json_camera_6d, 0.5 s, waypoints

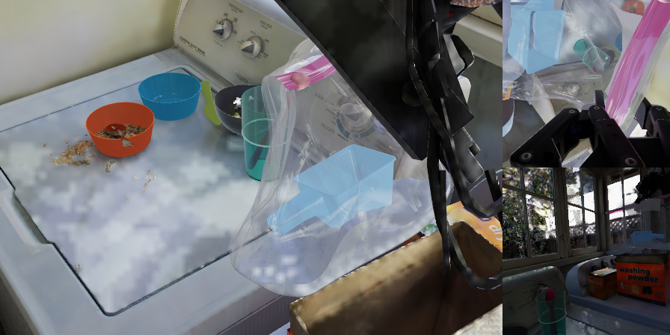R 78 -102 482, -18 13 97, -65 -76 -2, 31. Camera 658, 0 -79 -62
{"arm": {"position": [0.078, -0.102, 0.482], "rotation": [-0.737, 0.638, -0.226, -0.651, -0.759, -0.017], "gripper": 0.031}}

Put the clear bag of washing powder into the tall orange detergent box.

{"arm": {"position": [0.131, -0.089, 0.461], "rotation": [-0.782, 0.606, -0.144, -0.616, -0.787, 0.032], "gripper": 0.000}}
